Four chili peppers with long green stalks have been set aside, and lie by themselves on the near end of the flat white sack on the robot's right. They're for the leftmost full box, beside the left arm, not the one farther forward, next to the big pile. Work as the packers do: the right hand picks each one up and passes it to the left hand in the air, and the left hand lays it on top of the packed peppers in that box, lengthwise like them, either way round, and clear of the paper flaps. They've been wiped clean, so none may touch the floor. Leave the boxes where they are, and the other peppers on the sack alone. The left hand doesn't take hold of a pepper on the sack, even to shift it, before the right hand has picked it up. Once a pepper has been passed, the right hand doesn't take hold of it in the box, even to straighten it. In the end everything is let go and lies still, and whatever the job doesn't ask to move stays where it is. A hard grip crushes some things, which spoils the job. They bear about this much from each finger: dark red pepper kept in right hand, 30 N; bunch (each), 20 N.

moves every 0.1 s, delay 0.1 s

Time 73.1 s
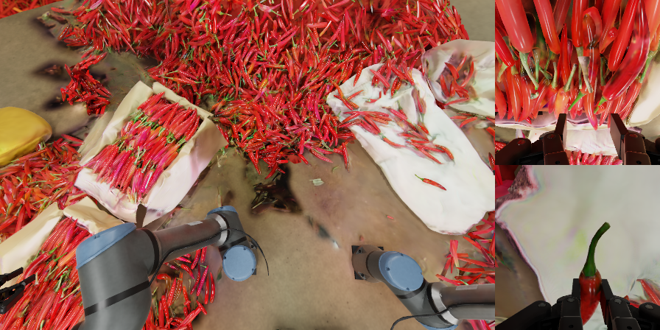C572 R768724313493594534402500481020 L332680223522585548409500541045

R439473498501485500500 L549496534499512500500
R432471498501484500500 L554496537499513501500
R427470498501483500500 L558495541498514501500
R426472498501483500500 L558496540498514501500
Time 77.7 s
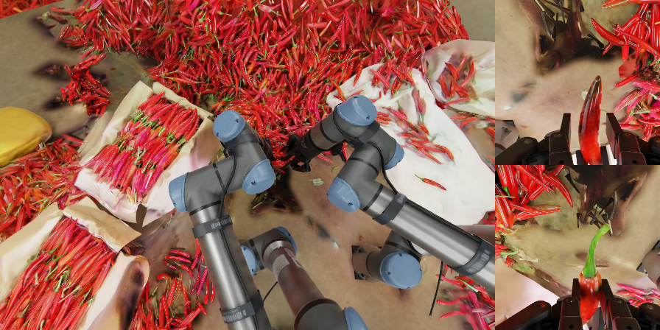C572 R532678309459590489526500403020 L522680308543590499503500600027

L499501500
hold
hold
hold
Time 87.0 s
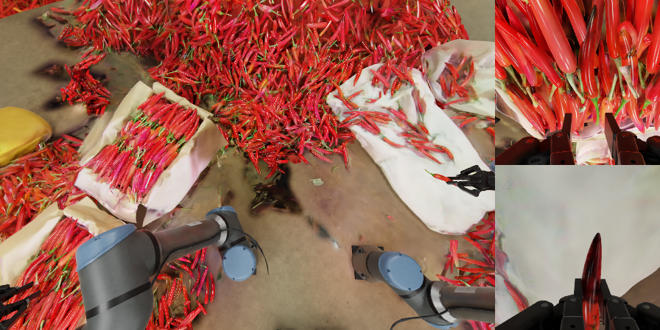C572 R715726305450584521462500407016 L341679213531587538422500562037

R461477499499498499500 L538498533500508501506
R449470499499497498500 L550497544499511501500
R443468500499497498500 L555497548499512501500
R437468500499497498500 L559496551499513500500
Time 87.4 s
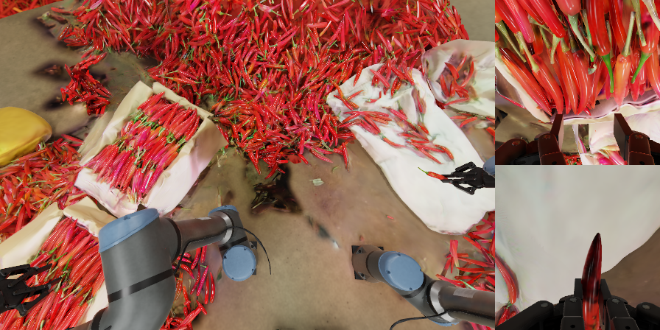C572 R697715305451585519465500406016 L359678228534588533430500572048

R437471500499498498500 L558496551499512500500
R436473499499498498500 L559496550499512501500
R435474499499497497500 L559496550499512501500
R434477499499497497500 L561496549500513501500
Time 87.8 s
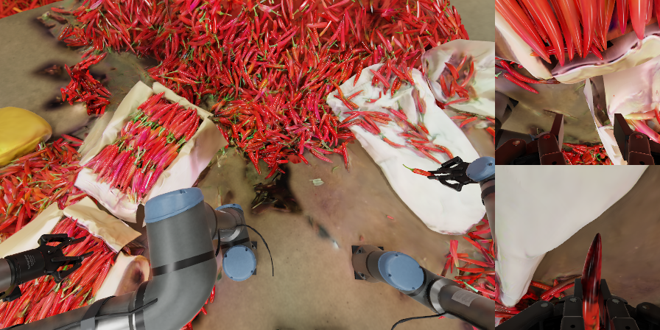C572 R674705305453587516468500405016 L380676246538589527442500582048

R434479499499497498500 L561496548500513500500
R433482500499498498500 L562497547500513501500
R433483500499497498500 L562497546499513501500
R432484500499497497500 L563496545499513501500
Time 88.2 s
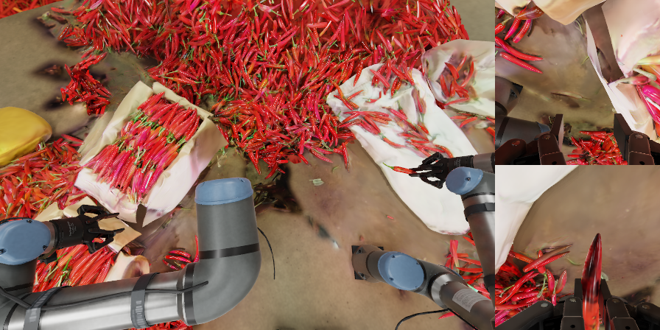C572 R652698306455588514471500404016 L400675262541589521455500589048

R433485499499497498500 L564496543499512500500
R432487499499498497500 L565496542500512500500
R432488499499498498500 L566496541500512501500
R431489500499497497500 L568495539500513501500
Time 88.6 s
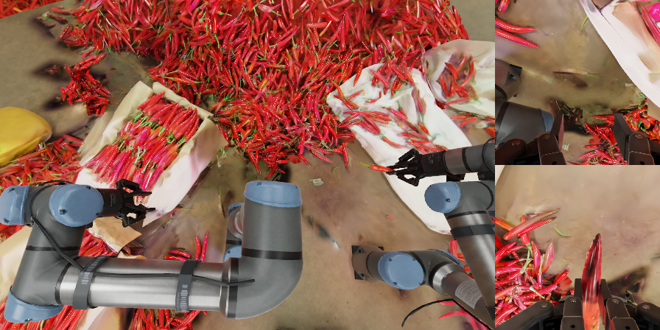C572 R627692306457589512474500403016 L424673277542589514469500595048

R432491500499497498500 L569495537499512501500
R431491500499497497500 L570495534499512500500
R432490500500498498500 L570495532500512500500
R431490500500497498500 L572495528500513500500
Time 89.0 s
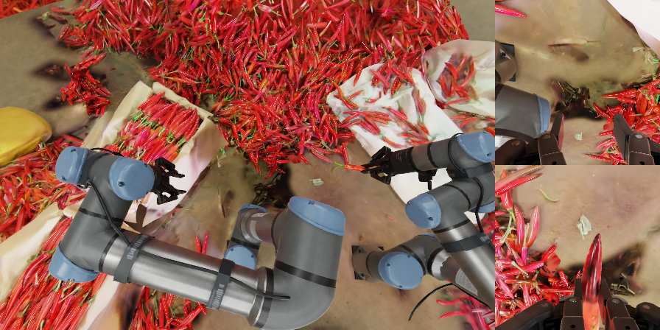C572 R602688306459591509478500402016 L450671290543590507484500599048

R431491500500497498500 L573495526500513501500
R431491500499497497500 L575496523500512501500
R431491500499498497500 L575498522500510501500
R431491500499498497500 L575501520500506500500
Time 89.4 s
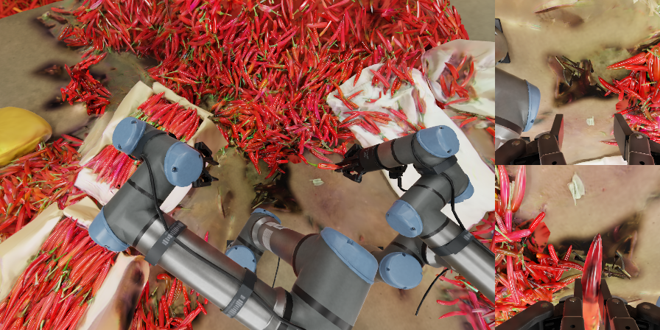C572 R577685307462592507482500402016 L477669300542591500500500600048

R431491500500497498500 L575503520
R431491501500498498500 L569507517
R431491501500498499500 L564510515
R438492501 L551515510
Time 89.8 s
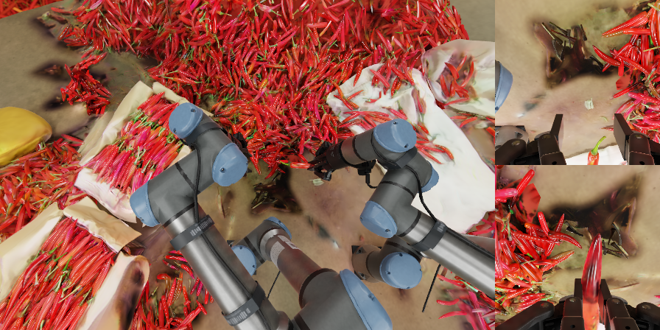C572 R551681307464593506484500401016 L503670306542591499504499600048

R446493500 L544517507
R462496500 L532519503
R472497500 L526519501
R487499500 L516516499
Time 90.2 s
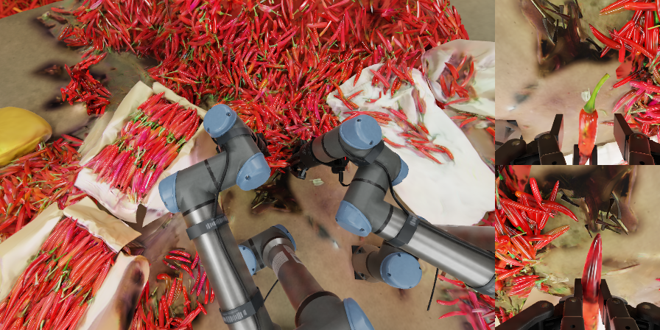C572 R533679308464593505485500401016 L519676308542591499504500600048

R494499500 L511512499
L505506500
L503503500
hold
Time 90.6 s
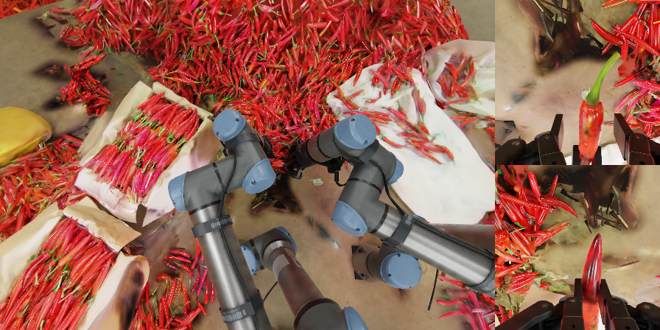C572 R531678308464593505485500401016 L522679308542591499504500600048

hold
hold
L500501500499503500470
L500501501499505500470
L499501501500504500470
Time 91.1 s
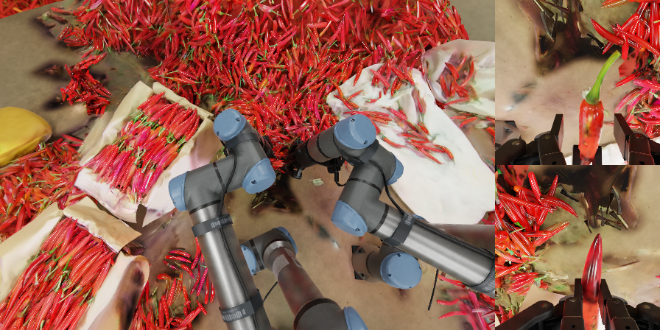C572 R531678308464593505485500401016 L523680308542591498506500600041

L500501501500501500484
L500500500
hold
hold
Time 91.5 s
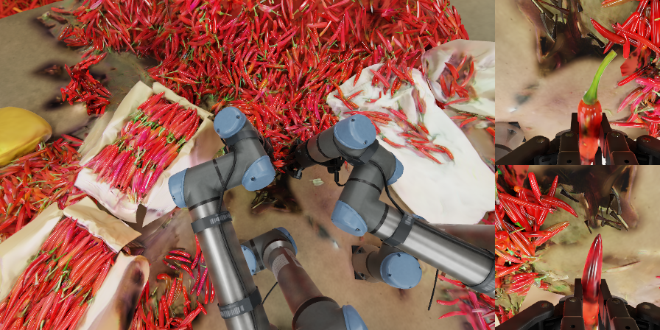C572 R531678308464593505485500401016 L523680308542590497508500600018

hold
hold
R500500500500500500524
R500500500500500500524
R500500500500500500523
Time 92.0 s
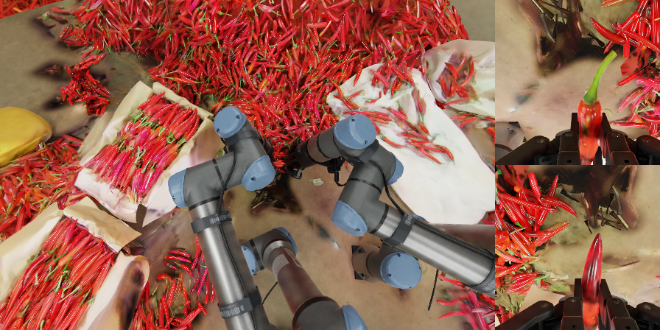C572 R531678308464593505485500401022 L523680308542590497508500600018

R500500500500500500511
R502495500
R504490499
R509480498 L489500497
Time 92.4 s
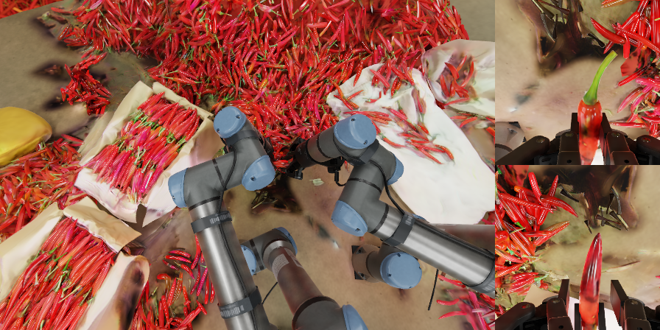C572 R531677308464593505485500401040 L523680308542591496508500600018

R514474498 L479499495
R524471498 L460497490
R531472497 L450496487
R538478495 L434495483501494501500
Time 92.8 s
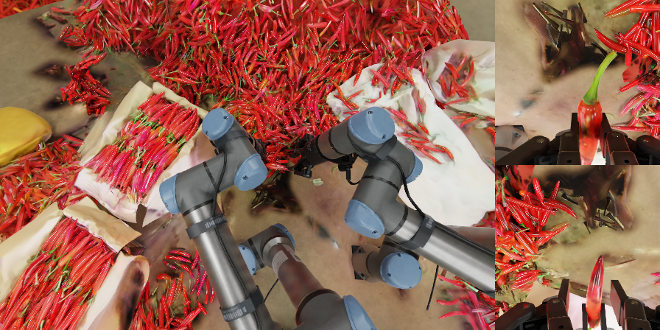C572 R537669307464593505485500401040 L513679306542590496508501600018

R541482495 L427495481501489501500
R539490495 L422495479500485501500
R535494496 L422495478500485500500
R525499496 L423496476500484500500
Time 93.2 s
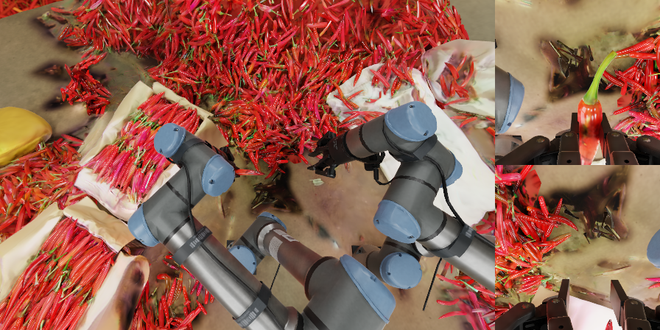C572 R551662305464593505485500401040 L487678299542591502495500600018

R519499497 L423496474500484500500
R509500498 L424497472500484500500
R505500500 L425497470500484500500
L426498468500484500500
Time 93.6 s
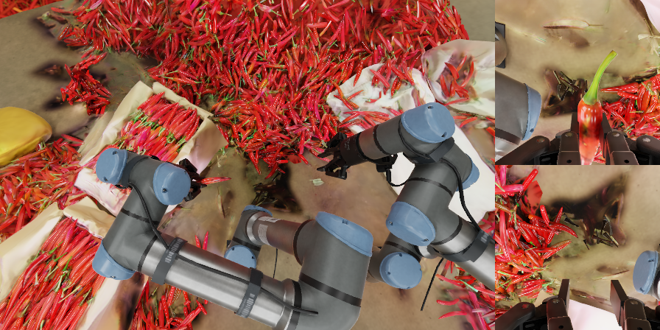C572 R556662304464593506485500401040 L458676290540591511474500597018

L427498466500484500500
L427499463500484501500
L429499461500484501500
L431500458500485501500
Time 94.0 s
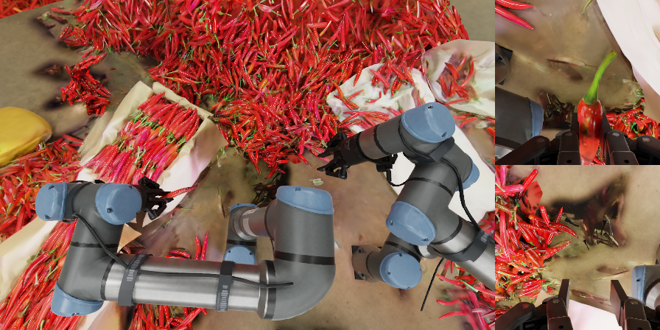C572 R557662304464593505485500401040 L431675278537591519455500589018

L432500455500485500500
L434502451500484500500
L436502449500484500500
L439503447500484500500
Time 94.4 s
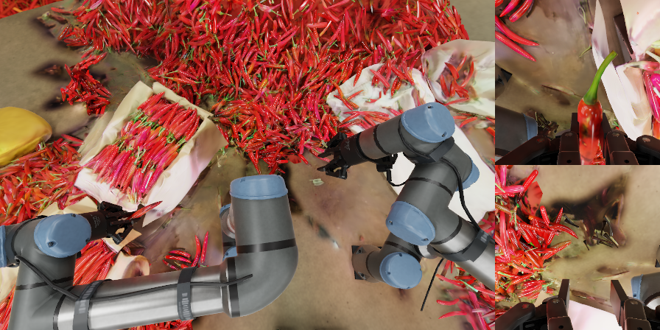C572 R557662304464593505485500401040 L406676261532591525438500579018

L441503445500484500500
L443505443500484500500
L443506442500484500500
L443508442500484500500
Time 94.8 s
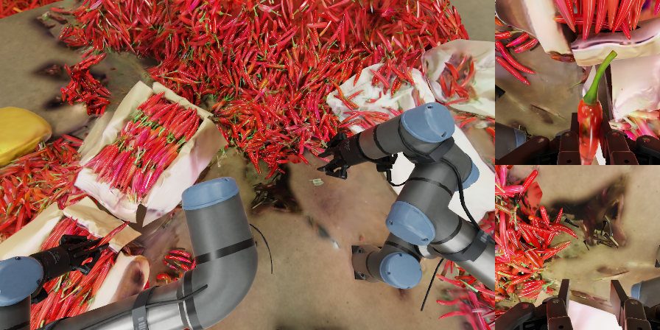C572 R557662304464593505485500401040 L384677241527591531424500565018

L443509442500484500500
L444513442500485501500
L445515443500486501500
L452520450500491500500
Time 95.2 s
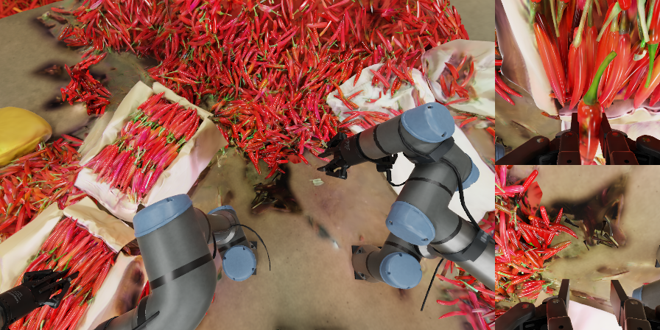C572 R557662304464593505485500401040 L363681221520591536413500549018

L459523458500496500500
L473522471
L482519480
L492510491
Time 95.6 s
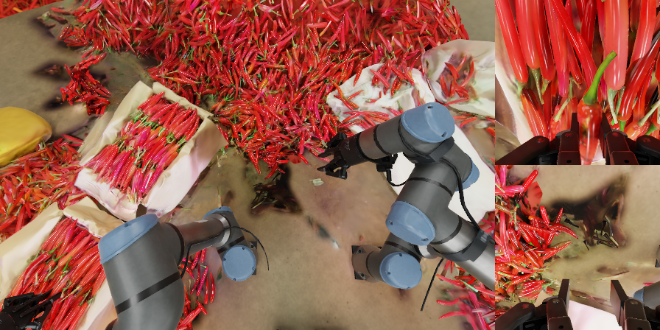C572 R557662304464593505485500401040 L349688207518591537410500544018

L496505496
hold
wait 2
L501506499
L501511498
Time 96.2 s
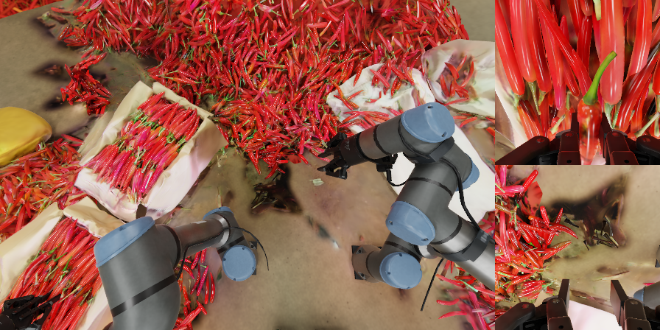C572 R557662304464593505485500401040 L348690205517591537410500544018

L501515499
L500515499
L500515499
L500513500
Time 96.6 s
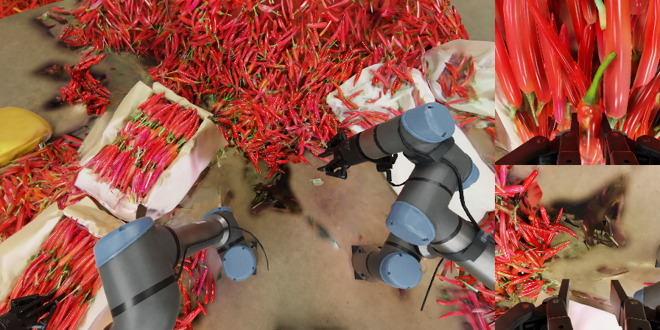C572 R557662304464593505485500401040 L348695205517591537410500544018

L501509500
L501506500
L501504500
L500503500
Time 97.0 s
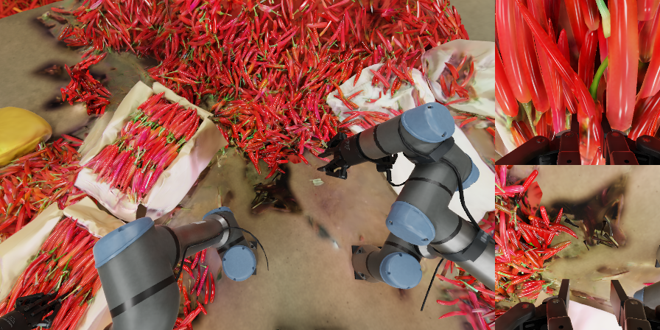C572 R557662304464593505485500401040 L348698205517591537410500544018

L500502500
hold
hold
hold
L500500500500500500514
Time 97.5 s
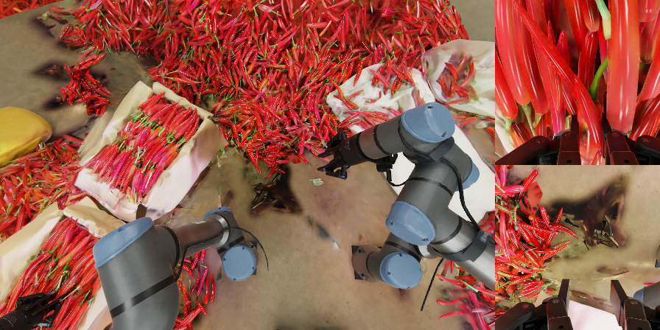C572 R557662304464593505485500401040 L348699205517591537410500544018

L500500500500500500514
L500500500500500500513
hold
L500494500
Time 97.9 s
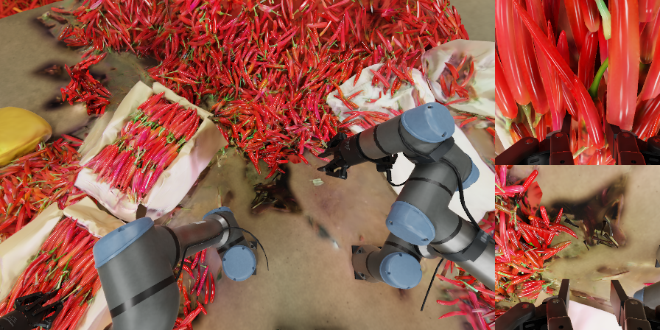C572 R557662304464593505485500401040 L348699205517591537410500544032

L500488500
L501475501
L501467502
L502456505
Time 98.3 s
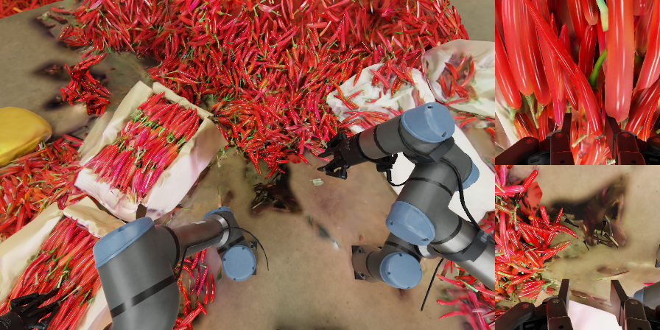C572 R557662304464593505485500401040 L348694205518591537410500544032

L503452507
L504454510
L504460510
L503472509
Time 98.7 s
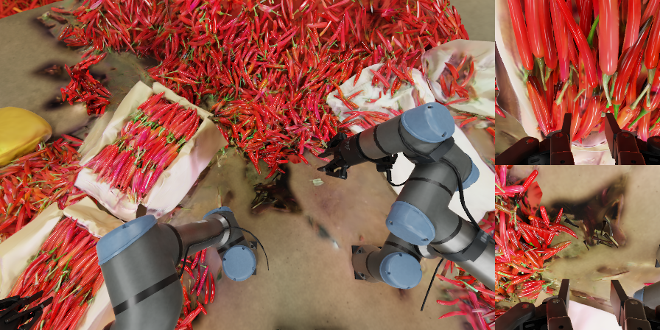C572 R557662304464593505485500401040 L350678207518591537410500544032

L503479506
L502489504
L501493502
L500497502
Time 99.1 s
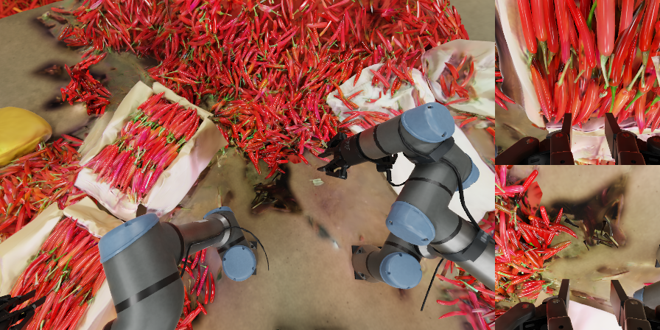C572 R557662304464593505485500401040 L350672209518591537410500544032

L500497501
L500497501
L500497501
L500498501
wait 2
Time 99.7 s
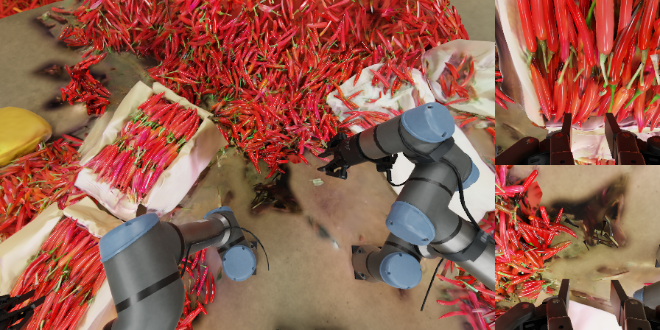C572 R557662304464593505485500401040 L350671209517591537410500544032

hold
hold
hold
hold
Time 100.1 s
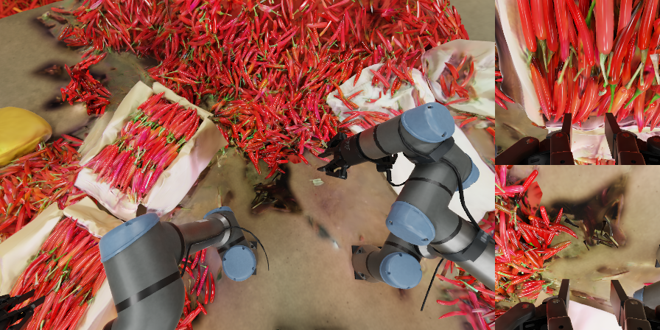C572 R557662304464593505485500401040 L350671209517591537410500544032

hold
hold
hold
hold
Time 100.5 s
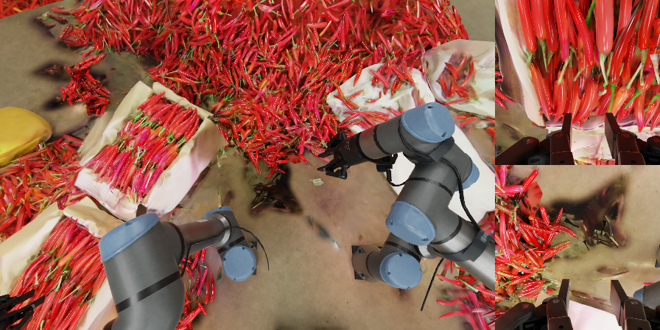C572 R557662304464593505485500401040 L350671209517591537410500544032

hold
hold
hold
hold
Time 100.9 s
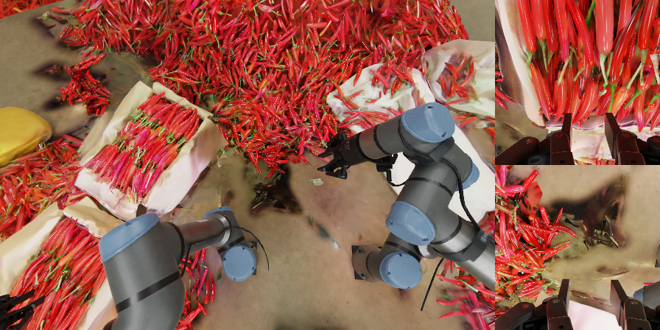C572 R557662304464593505485500401040 L350671209517591537410500544032

done
